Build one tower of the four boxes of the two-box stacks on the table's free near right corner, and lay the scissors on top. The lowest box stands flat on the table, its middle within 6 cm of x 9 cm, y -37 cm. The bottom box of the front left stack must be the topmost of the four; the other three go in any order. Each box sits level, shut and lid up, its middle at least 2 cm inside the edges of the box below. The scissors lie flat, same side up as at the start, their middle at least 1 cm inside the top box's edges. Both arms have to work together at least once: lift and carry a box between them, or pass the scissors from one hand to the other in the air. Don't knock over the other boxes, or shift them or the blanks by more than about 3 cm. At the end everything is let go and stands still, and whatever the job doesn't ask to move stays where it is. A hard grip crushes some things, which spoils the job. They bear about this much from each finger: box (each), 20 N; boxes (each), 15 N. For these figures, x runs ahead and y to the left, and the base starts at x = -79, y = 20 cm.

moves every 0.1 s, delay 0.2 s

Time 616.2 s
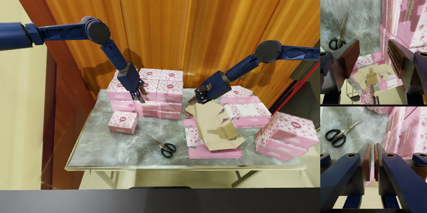C547 R533624363444582514487474596004 L478623370531594514516480597040 E500547

B502514512
B502509507
hold
hold
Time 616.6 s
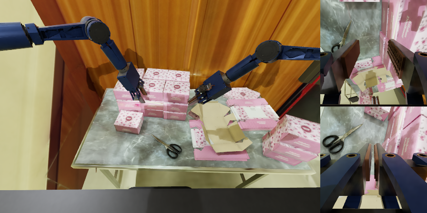C547 R533624363444582514487474596004 L478623370531594514516480597040 E500547

hold
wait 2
L503505499500501501500
L511520496499506504500
L521538490498511507500
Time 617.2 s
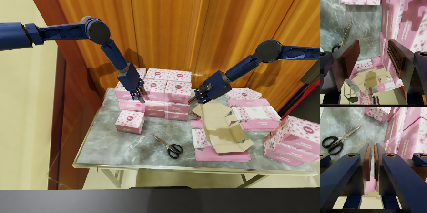C547 R533624363444582514487474596004 L478623370530594514516480597040 E500547

L529552481497515509500
L533561470496518510500
L535564461496519509500
L535561454495519508500
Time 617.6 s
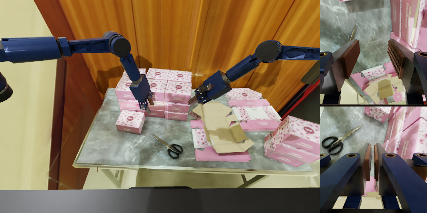C547 R533624363445582514487474596004 L491647361518598504543489590040 E500547

L529553454495517507500
L522540460496514505500
L513523474498508503500
L506509489499503501500
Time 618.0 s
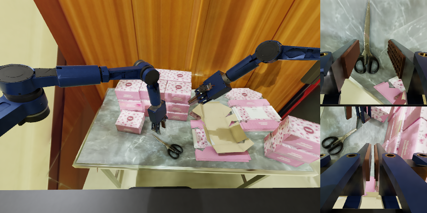C547 R533624363445582514487474596004 L501666346509599495562498579040 E500547

L502502497
hold
hold
hold
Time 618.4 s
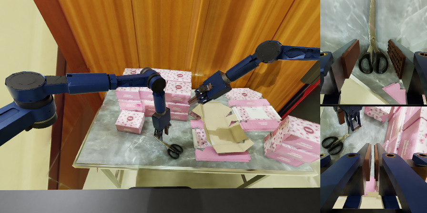C547 R533624363445582514487474596004 L502669343508600494564499577040 E500547

L499506499
L499511499
L499512499
L500511499
L500510499
L500506499
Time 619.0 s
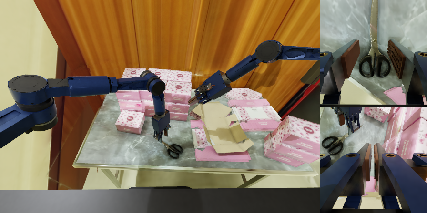C547 R533624363445582514487474596004 L502673343508600494564500577040 E500547

L500506499
L500507499
L500507499
L500507499500499501500
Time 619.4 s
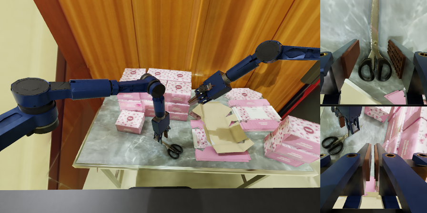C547 R533624363445582514487474596004 L501675343508600494564500577040 E500547

L501506499
L501505499
L500505499
L500505500
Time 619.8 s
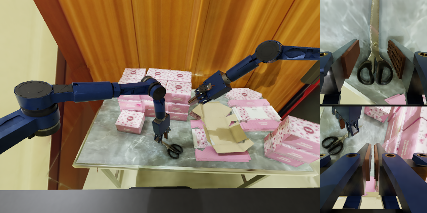C547 R533624363445582514487474596004 L502678343507600494563500577040 E500547

L500504500
L500503499
L501503499
L501503500
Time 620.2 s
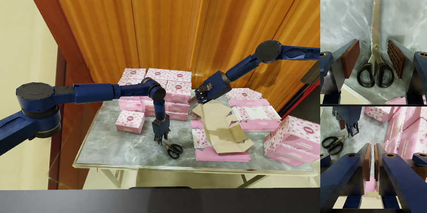C547 R533624363445582514487474596004 L502679342507600494563500578040 E500547

L500503500
L500503499
L500503500
L500503500
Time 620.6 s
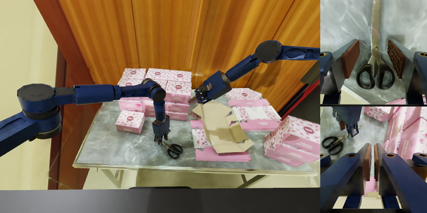C547 R533624363445582514487474596004 L502681342507600494563500578040 E500547

L500503499
L500503500
L500503500
L501502500
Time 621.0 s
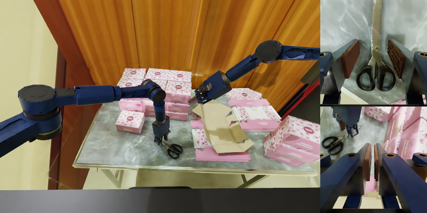C547 R533624363445582514487474596004 L502682342507600494563500578040 E500547

L501502500
L500503499
hold
hold
